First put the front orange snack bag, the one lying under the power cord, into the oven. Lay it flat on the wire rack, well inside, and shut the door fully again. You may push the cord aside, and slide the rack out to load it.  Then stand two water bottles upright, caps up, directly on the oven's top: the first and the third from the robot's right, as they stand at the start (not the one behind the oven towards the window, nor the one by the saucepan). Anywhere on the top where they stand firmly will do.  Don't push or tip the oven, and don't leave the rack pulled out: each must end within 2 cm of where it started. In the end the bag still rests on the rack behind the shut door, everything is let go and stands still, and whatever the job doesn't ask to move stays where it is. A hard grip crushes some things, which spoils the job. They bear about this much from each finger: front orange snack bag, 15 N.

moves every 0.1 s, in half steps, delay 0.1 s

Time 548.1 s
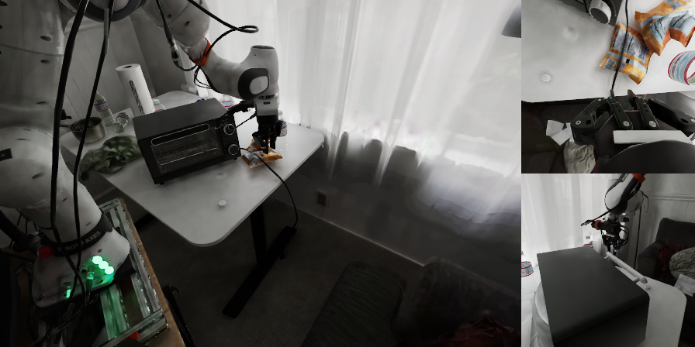C539 R498630449500600500567500574036e428496382

hold
R498516499
R498534496
R499562492
R498584489
R497570490
R496572489
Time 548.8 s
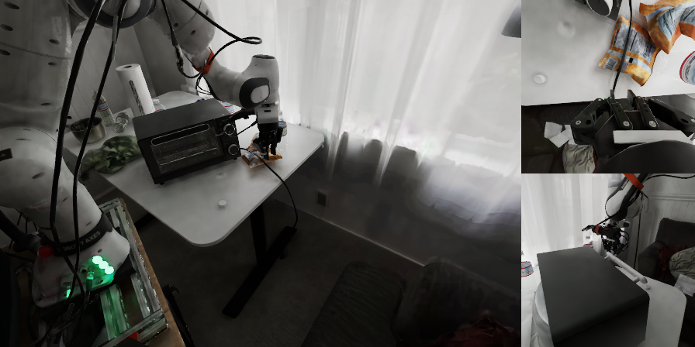C539 R498637448500600500567500574036e430499384

R496572492
R498564493
R498560496
R500538500500500500464
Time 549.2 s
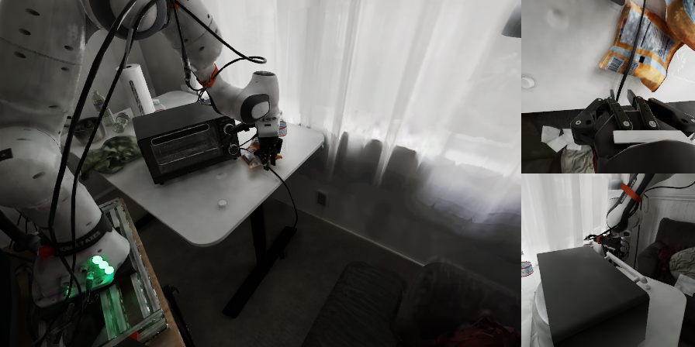C539 R497648447500600500567500574036e434504387

R502518501500500500464
R503504502501500498468
R503496502501500498478
R502496501501500498488
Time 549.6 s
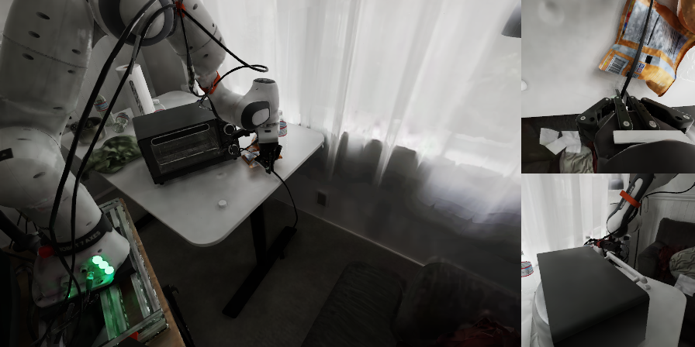C539 R497652447500600500567500574009e435507388

R500496500500500500494
R500496500500500500494
R500498500500500500494
hold
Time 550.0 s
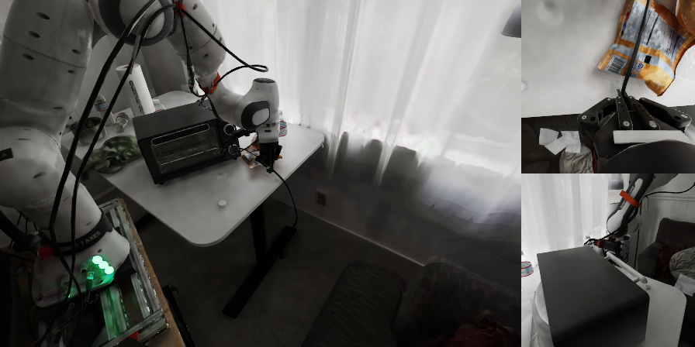C539 R497652447500600500567500574006e435507388

hold
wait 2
R496482499
R493468500
R480446493
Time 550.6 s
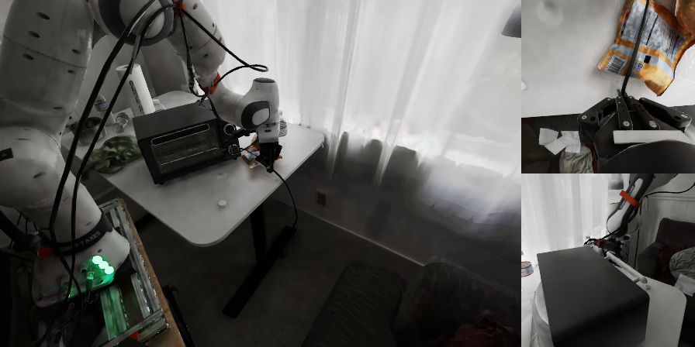C539 R498652447500600500567500574006e435506388

R464428485
R438440463
R415456443
R420474444
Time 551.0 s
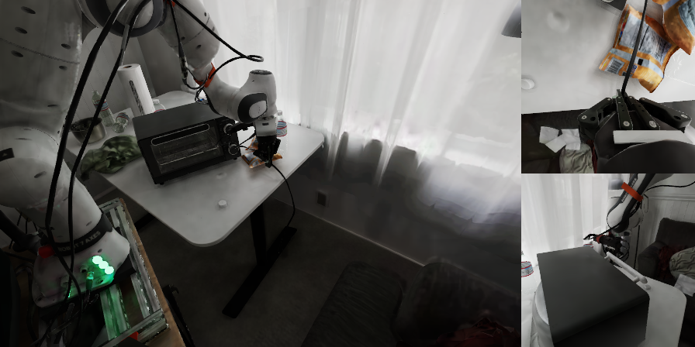C539 R495645447501600501567499575006e432502386

R415488443
R412494443
R426494451
R418500455
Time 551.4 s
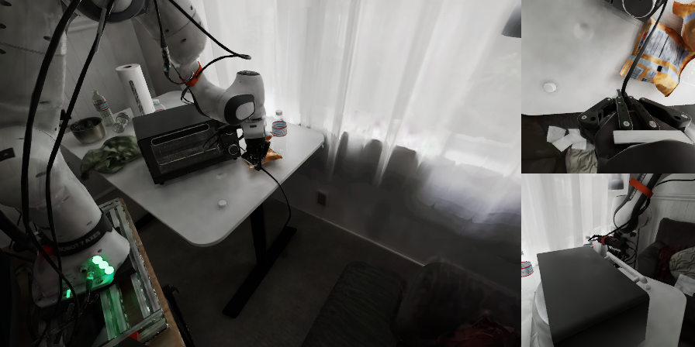C539 R485645441500600500567500575006e427497383

R410504459
R427504464
R433518466
R440530467
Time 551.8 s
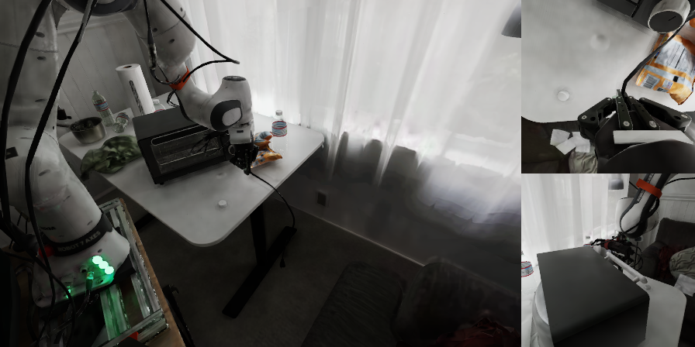C539 R476646438500600500567499574006e424494383

R453526469499500502524
R465520470498498503524
R475514471496498502523
R487506480499498502513
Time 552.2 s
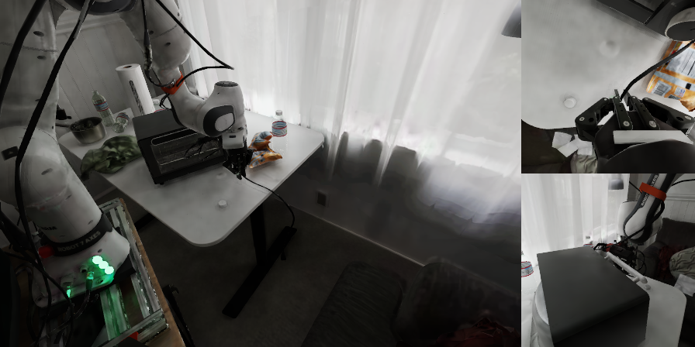C539 R470649436500600501567500574022e423494383

R491504488
R492502491
R492502491
R493500492
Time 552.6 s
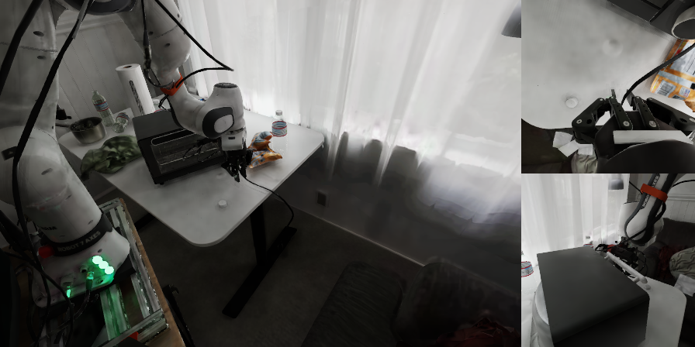C539 R470650435500600500567500574031e423494383

R495500494
R496498495
R498498496
R500496497
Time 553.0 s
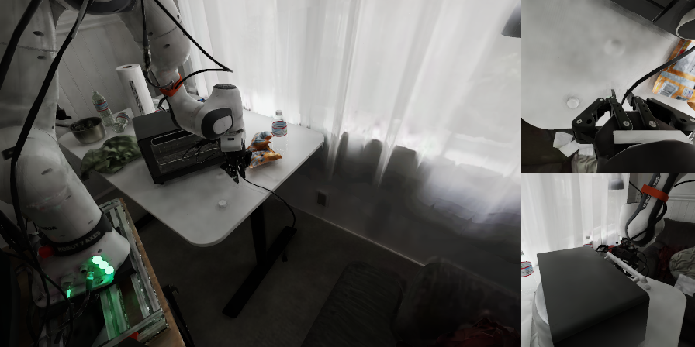C539 R469650435500600500567500574031e423494383

R502498484
R503500472
R508502450
R510504434
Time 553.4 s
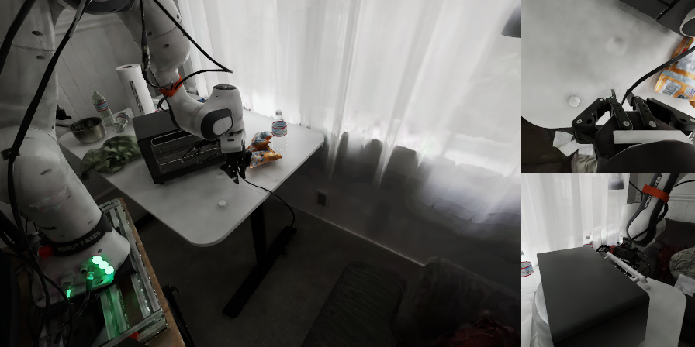C539 R469650432500600500566500575031e423493382

R510504424
R510506417
R509504422
R508502433
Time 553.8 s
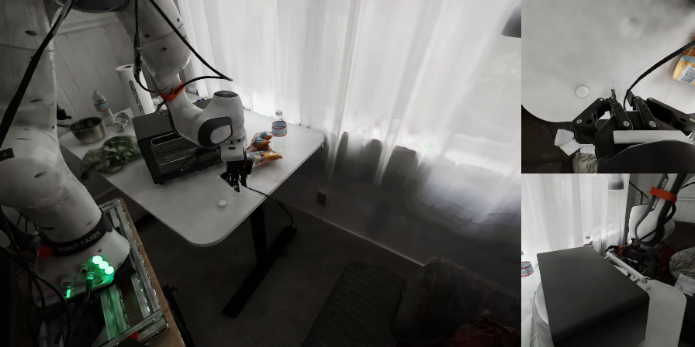C539 R470652422499600500566500575031e424492379

R507502442
R506500462
R507500470
R508498476
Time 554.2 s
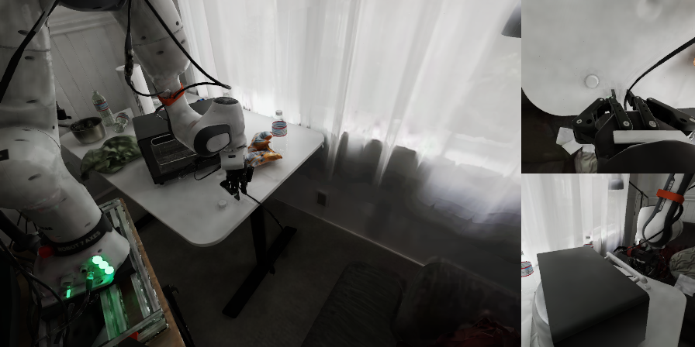C539 R471652414499600500566500575031e425492376

R508500476
R509500472
R509500469
R510500470
